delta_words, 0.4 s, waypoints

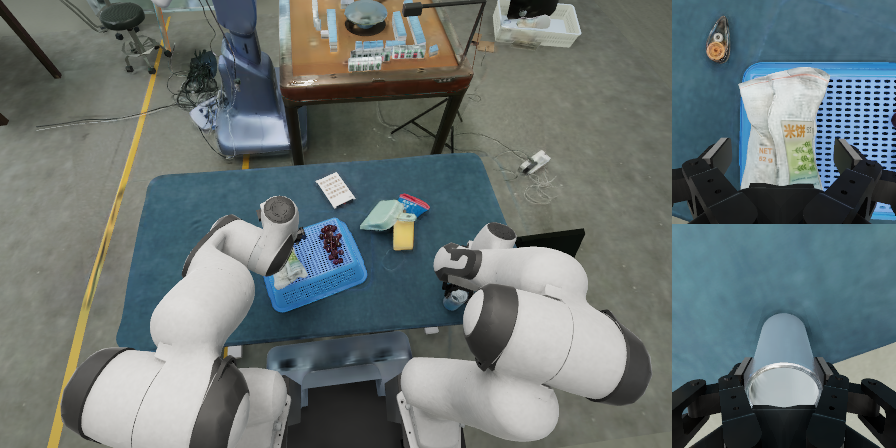R 369 1070 320, -8 97 -22, 95 1 -32, 51. L -183 952 447, -15 97 19, 93 7 37, 85. Camera 1146, -1 88 48, 100 2 0

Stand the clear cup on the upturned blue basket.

R up 23 tipaway 0 close 40 L right 0 tipaway 0
